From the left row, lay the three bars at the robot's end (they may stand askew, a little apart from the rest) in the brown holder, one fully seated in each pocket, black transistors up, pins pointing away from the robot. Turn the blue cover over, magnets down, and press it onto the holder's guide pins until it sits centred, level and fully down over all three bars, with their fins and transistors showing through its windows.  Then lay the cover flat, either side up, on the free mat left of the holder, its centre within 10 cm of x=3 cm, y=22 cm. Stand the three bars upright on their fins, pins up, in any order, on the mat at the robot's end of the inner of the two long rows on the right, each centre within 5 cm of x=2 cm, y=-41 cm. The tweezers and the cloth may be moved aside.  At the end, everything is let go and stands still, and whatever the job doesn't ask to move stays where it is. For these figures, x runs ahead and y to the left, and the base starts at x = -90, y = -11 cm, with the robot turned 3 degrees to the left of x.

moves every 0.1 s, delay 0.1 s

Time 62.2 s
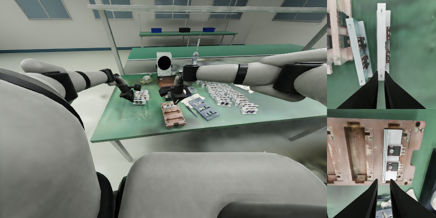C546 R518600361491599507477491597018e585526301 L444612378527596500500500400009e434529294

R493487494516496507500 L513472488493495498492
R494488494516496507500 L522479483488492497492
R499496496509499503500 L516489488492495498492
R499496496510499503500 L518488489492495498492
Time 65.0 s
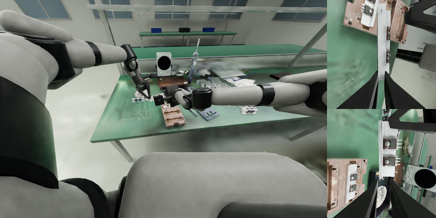C546 R502584357453558567476419553018e598531292 L480588355547580462536443426009e443514295

hold
hold
hold
hold
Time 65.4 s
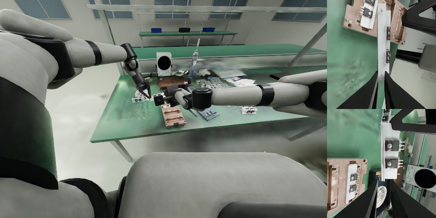C546 R502584357453558567476419553018e598531292 L480587356548579462535443425009e444514295

hold
R499503502501500500500
R498505504
R498505503
R497504503
R497503504501499500500
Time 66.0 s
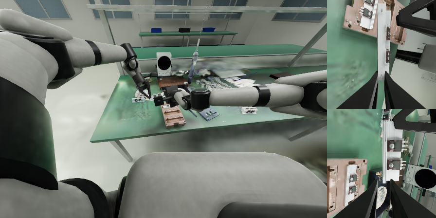C546 R501586359454557568476418553018e597532293 L480587356548579462535443425009e444514295

R497503504
R496503504
R495504504
R496503503501500500500
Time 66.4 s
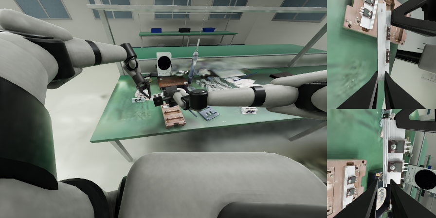C546 R501588361454557568475418552018e596533294 L480587356548579463535443425009e444514295

R497501502
R498500501
R500501501500500500481
R500500500500500500481
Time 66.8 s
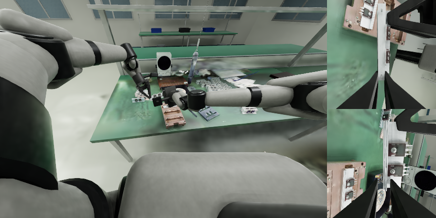C546 R500588361453556568475418551013e595534294 L480587356548579462535443425009e444514295

R500500500500500500493
R500501499500499500495
R500500499500499500495
R500500500500500500495
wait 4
L500501500500500500514
L500501500500500500512
